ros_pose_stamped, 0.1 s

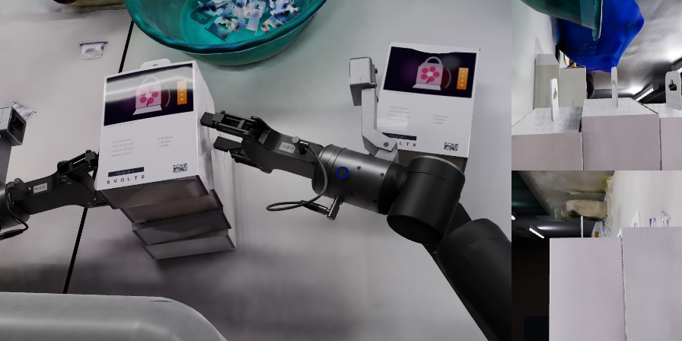R 387 -7 155, 36 93 -7, -3 -7 -100, 45. L 359 136 106, 29 -96 1, 0 1 100, 70. Camera 7 -196 751, 47 20 -86, 9 -98 -18
right_pose: {position: {x: 0.3866, y: -0.0066, z: 0.1546}, orientation: {x: -0.720, y: 0.134, z: -0.125, w: 0.669}}
right_gripper: {position: 0.0454}
left_pose: {position: {x: 0.3587, y: 0.1365, z: 0.1059}, orientation: {x: 0.697, y: 0.102, z: 0.105, w: 0.702}}
left_gripper: {position: 0.0701}

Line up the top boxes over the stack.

right_pose: {position: {x: 0.3867, y: -0.0065, z: 0.1546}, orientation: {x: -0.720, y: 0.134, z: -0.125, w: 0.670}}
right_gripper: {position: 0.0479}
left_pose: {position: {x: 0.3587, y: 0.1366, z: 0.1058}, orientation: {x: 0.698, y: 0.102, z: 0.104, w: 0.701}}
left_gripper: {position: 0.0704}
